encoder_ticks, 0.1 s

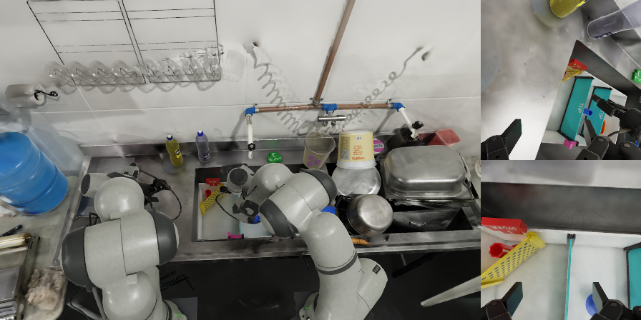R joints 40 37 -12 -122 -24 177 50, 551 9 -3, 35 3 -94, 8 -100 0, 87. L joints 85 -15 -71 -148 -71 128 43, 461 313 164, 31 -51 -80, 32 -74 60, 79. Camera -122 16 1250, 56 -3 -83, -5 -100 0
2508,2470,1915,661,1775,4058,2619,87,3018,1879,1240,359,1242,3502,2532,79

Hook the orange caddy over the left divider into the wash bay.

2525,2449,1886,614,1762,4088,2624,87,3018,1879,1240,359,1242,3502,2532,80
